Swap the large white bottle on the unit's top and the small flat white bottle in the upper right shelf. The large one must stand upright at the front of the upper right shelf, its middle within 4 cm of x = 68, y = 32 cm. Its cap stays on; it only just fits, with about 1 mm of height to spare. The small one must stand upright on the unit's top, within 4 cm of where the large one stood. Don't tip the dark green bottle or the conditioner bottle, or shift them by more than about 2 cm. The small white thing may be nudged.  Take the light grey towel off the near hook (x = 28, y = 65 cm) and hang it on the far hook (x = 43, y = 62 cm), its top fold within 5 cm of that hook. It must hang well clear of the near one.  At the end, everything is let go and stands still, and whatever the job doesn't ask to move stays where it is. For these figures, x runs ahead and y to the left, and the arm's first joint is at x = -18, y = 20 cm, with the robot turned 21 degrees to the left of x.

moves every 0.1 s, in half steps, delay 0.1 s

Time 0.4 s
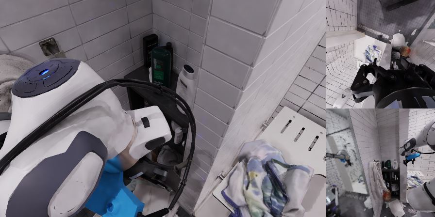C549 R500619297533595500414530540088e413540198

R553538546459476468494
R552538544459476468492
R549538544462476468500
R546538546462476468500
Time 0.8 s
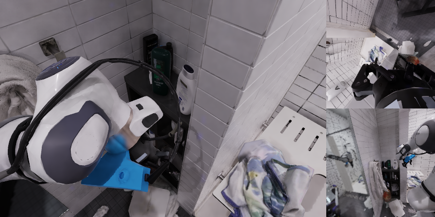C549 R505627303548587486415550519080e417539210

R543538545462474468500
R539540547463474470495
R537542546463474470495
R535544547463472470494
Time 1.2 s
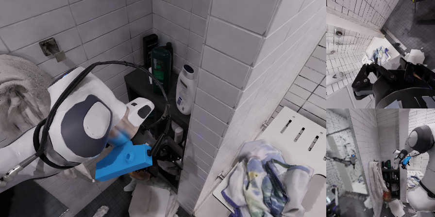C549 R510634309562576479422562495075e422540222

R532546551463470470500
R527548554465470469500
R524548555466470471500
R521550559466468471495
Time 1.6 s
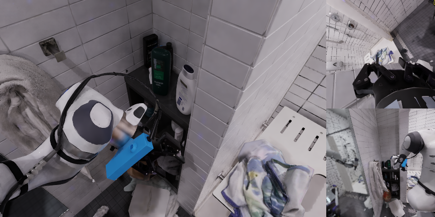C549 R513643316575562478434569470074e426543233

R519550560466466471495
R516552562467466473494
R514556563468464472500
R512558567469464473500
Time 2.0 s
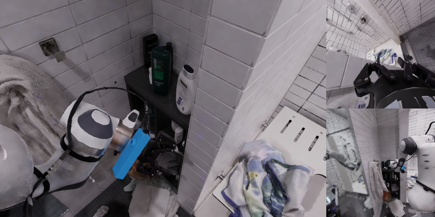C549 R515653323585549483450568446068e430547244

R510560568469464473500
R508562569469462473495
R507562571469462473495
R505566571470460475494
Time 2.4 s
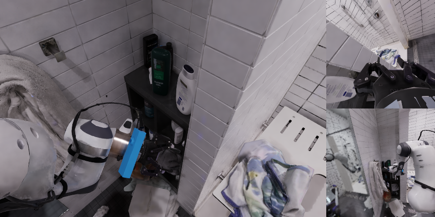C549 R515664332593537494471561427063e433554254

R503566571471460477500
R505544554479472482500
R502542554479472482500
R502544561478468480500
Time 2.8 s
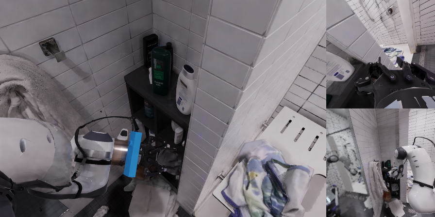C549 R515674340595530506488553416061e435561263

R501532552481472483500
R499542553480470484500
R498550558477466483500
R498540551481470486500
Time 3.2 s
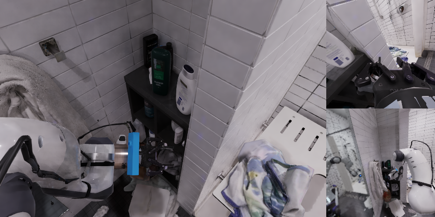C549 R514682347595525518505544410061e435567269

R496550555481470486500
R493556561478466485500
R494548556482470487500
R492556559480468488500
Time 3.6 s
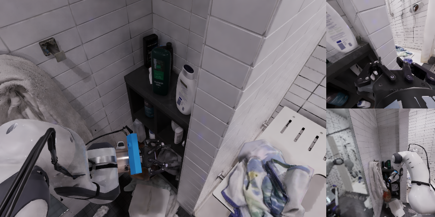C549 R512690353593522529521534408061e436573274

R489562563480464488500
R490554560481468490500
R490560560480468488500
R486564565478464489500
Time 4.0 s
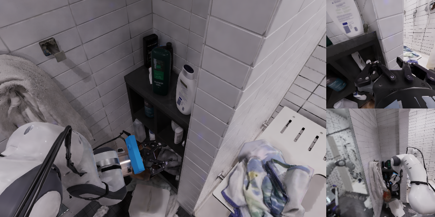C549 R510699360589521541536524410061e436581278

R485560561481466490500
R484564562481466490500
R484564562481466490500
R484562562482466492500
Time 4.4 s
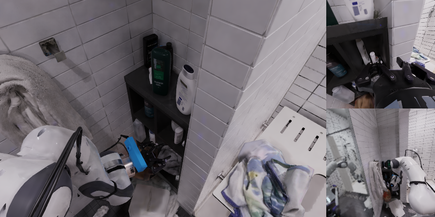C549 R508709367582522553551513415061e437588282

R489544547487476493500
R491536542490480494500
R490530540490480494500
R487528539490480494500
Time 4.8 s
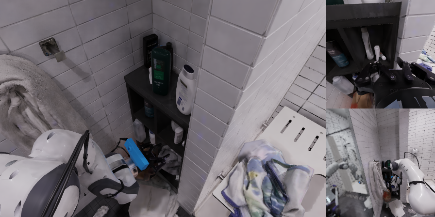C549 R506717373577524560560507420061e437595285

R490526535491482496500
R491522530493484495500
R494518526494486497500
R495516523494486497500
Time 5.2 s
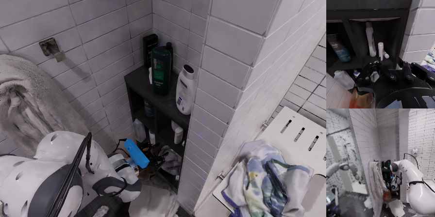C549 R505720376573525563565504424061e438598286

R494514522494486497500
R494514522494488497500
R493510520494488497500
R494506517496490497500
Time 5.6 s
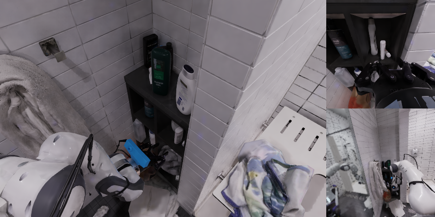C549 R504723378571526565567502426061e438600286

R496502514498492496500e485508506
R498500513499494498500e485506506
R497500511499494498500
R497498511
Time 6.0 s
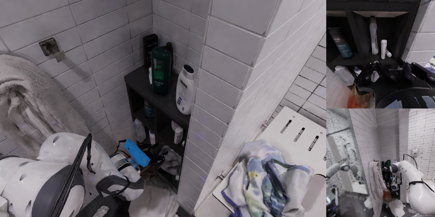C549 R504723379570526566569500427061e437601287

R498498508
R500500504
hold
hold
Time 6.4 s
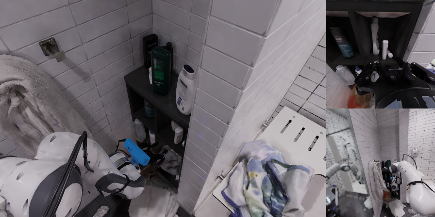C549 R504723380569526567570500428061e436601287

hold
hold
hold
hold
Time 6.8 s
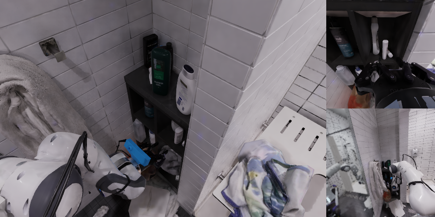C549 R504723380569526568570500428061e436602287

R518500520
R536504540
R554506557500498500500
R565512565
R571516563497498499500
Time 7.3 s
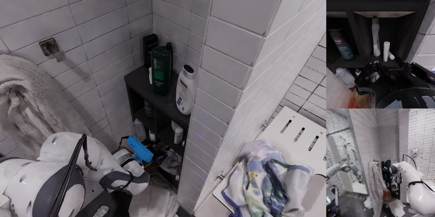C549 R508723386568526569571501429061e438606287

R573518562
R554516544e522564499
R548514542e518564499
R542512539
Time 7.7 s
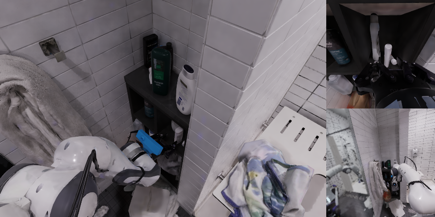C549 R517724393567527569572501430061e442614287

R534508534
R534508529
R536508524
R537506518
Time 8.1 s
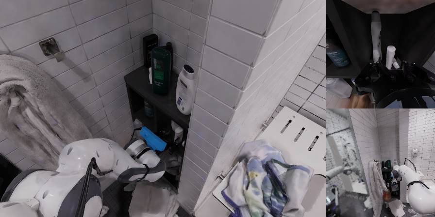C549 R519725399565526571573501432061e443620287

R537506514499506498500
R536504512500508500500
R533504509500508500500
R533504509498508501500
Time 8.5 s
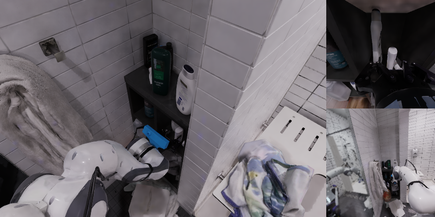C549 R522725402565525572574500433061e445625286

R532504508498508501500
R529502502498508501500
R525502500500510500500
R520502496500510500500
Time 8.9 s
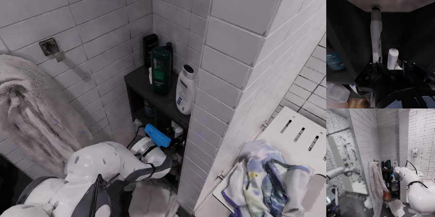C549 R523725403565525572574500433061e446628286

R518502495498510501500
R517502493498510501500
R518500492498510501500
R515500494498506501460
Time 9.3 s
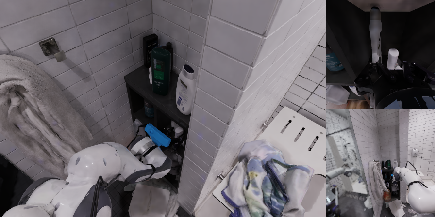C549 R524726403566526570573500431061e446629285

R513502495500504500460
R507502496500502500460
R502502499500502500460
R496502502500500500469
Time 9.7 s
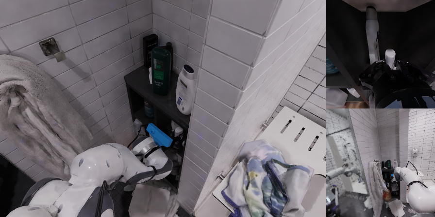C549 R526726402568526569571500430031e447629285

R496502500500500500469
R496502500500500500469
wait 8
R491488491
R484476484
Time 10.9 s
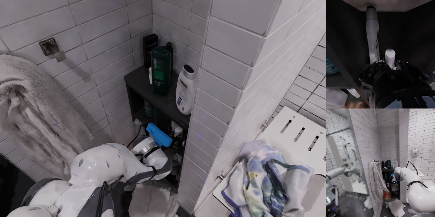C549 R526726403568526569571500430031e447628285

R464472463
R447468440
R450468438
R443466429
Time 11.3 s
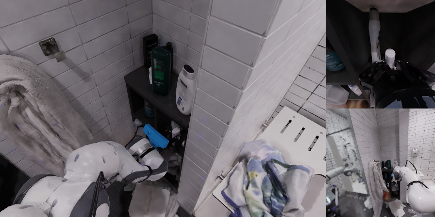C549 R520726399569526568570500429031e444623287

R440462421
R448462426e447396507
R442450427e440394503
R435440431
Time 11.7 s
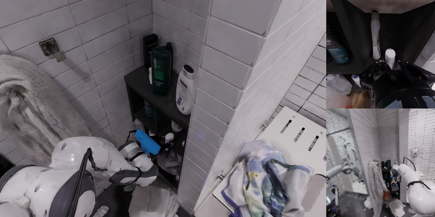C549 R512726391569527567570499429031e438612288

R450438447
R448418464504492500490
R449402478504490500490
R445374503504486500490
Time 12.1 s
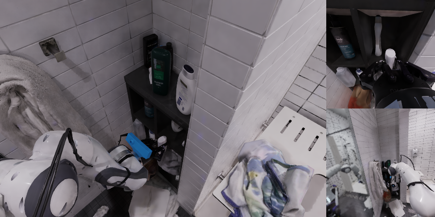C549 R503721386568527568571498430031e431602288

R439354522505482502490
R436340537504478500490
R436338542501478502490
R439340543500478500490
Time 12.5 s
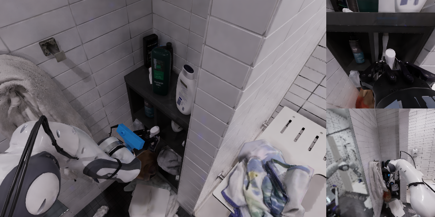C549 R494703393563526574576500435031e427591285

R439342543498478501490e470400455
R441346542500478500490
R439348543499478498490
R440350544499478498490
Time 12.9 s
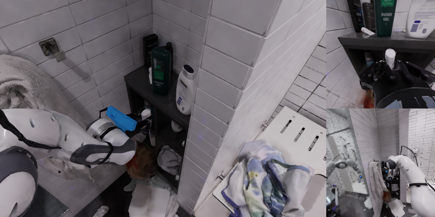C549 R484683402556526579582501442031e423579280

R441350546499478498490
R446350551499478498490
R449348553501480497490
R457362558500480496490
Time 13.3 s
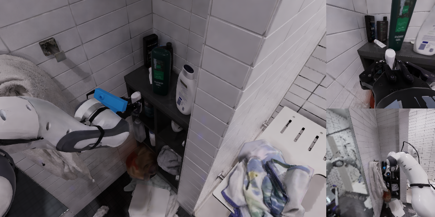C549 R474663411548527583586502450031e421572276

R466374562500480496490
R486404569500484496490
R503430576501488497490
R526464584501494497490
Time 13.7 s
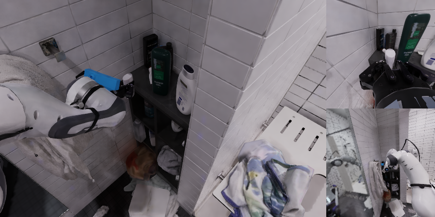C549 R467648420541527587590501457031e421572276

R546494591
R546508575
R548514574
R545510569e544594542
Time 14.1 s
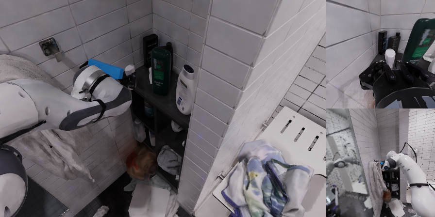C549 R471649430541527587590501457031e424581281

R540500560
R537496555
R535492547
R529490541
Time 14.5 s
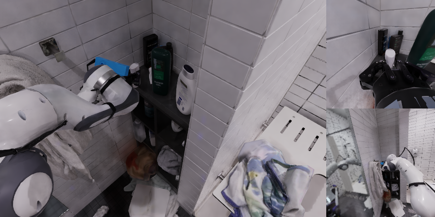C549 R474652438541527587590501457031e428591285

R525494532
R522496524
R520498516
R519498510
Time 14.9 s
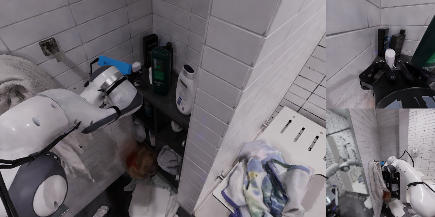C549 R475654441541527587590501457031e431598287

R517498506
R518502504
R519502501
R518502499
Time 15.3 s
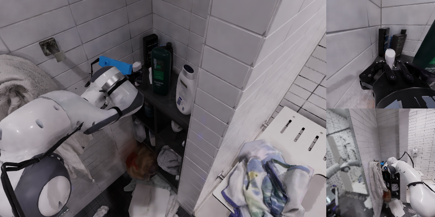C549 R476654442541526587591501458031e431600288

R518502499
R517502498
R517502498
R517502498
R517502498
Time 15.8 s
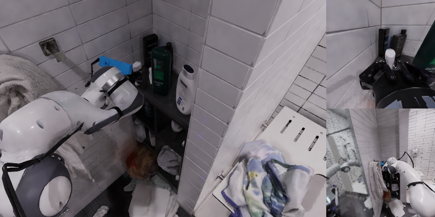C549 R476654442541526587591501458031e431601288

R514502497
R508502498
hold
hold
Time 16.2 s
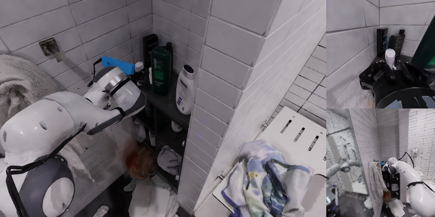C549 R478654442541526587590501457031e432602288

hold
hold
R497502499499498498526
R497502499499498498526
R497502499500500500526
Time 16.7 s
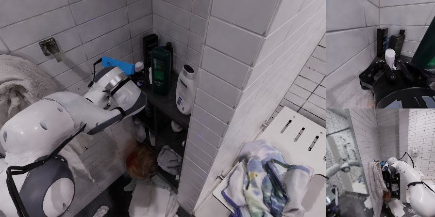C549 R478655442540527588591499458038e433602288

R498498501503500501518
R499488503503500501506
R499482503
R497482504
